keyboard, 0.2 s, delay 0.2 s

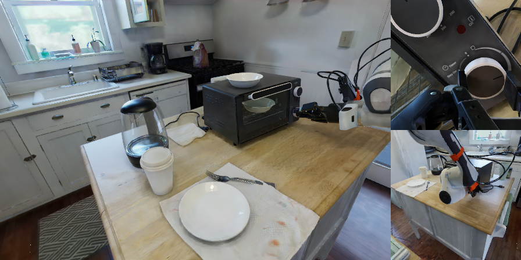R 418 337 748, -58 26 77, 70 65 30, 40. Camera 407, -3 46 89, 100 7 0

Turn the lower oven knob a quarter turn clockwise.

> z20
